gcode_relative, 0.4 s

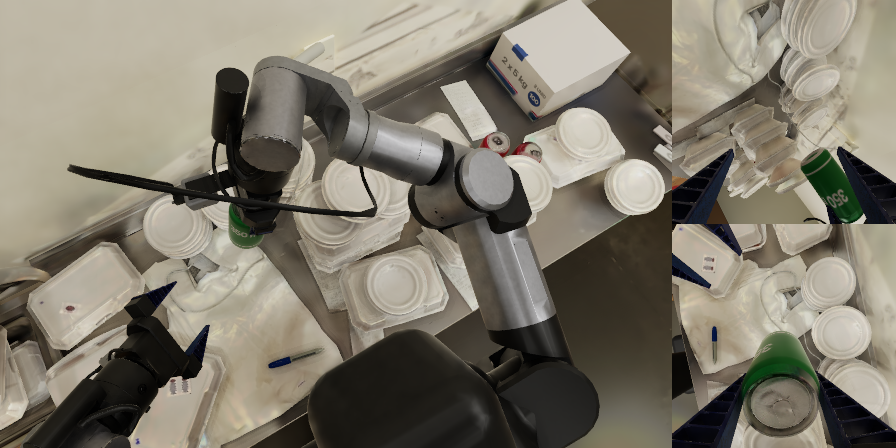R 446 10 355, 7 37 -93, 98 -18 0, 66. L 378 179 256, 55 -56 -62, 78 7 63, 103. Camera 140 10 1059, 29 -16 -94, -49 -87 0

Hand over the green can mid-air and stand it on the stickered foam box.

T1 G91 G1 X-30.0 Y40.4 Z-30.7 A-4.7 B0.8 C8.8 S54.3
T2 G91 G1 X-20.1 Y-6.3 Z-2.2 A-7.5 B12.4 C4.5 S103.4
